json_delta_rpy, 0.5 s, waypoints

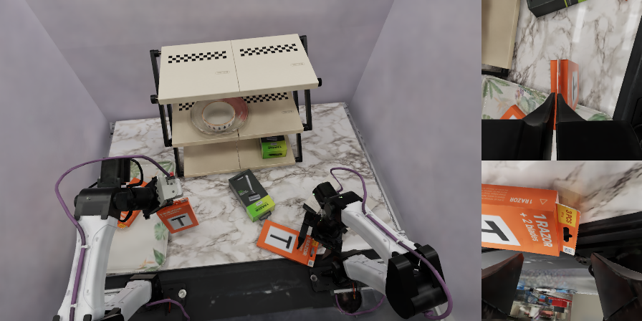R 85 -222 48, -11 22 -97, -48 -86 -14, 81. L 214 204 250, 30 -67 -68, -95 -22 -21, 2. Camera -140 20 962, 55 -4 -83, -10 -99 -2

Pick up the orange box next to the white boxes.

{"right": {"position": {"x": 7.5, "y": 4.9, "z": -24.4}, "rotation": {"roll": 3.0, "pitch": -3.0, "yaw": 1.5}, "grip": 0.98}, "left": {"position": {"x": 18.3, "y": 12.0, "z": 3.6}, "rotation": {"roll": -6.5, "pitch": 2.3, "yaw": 27.2}, "grip": 0.00}}
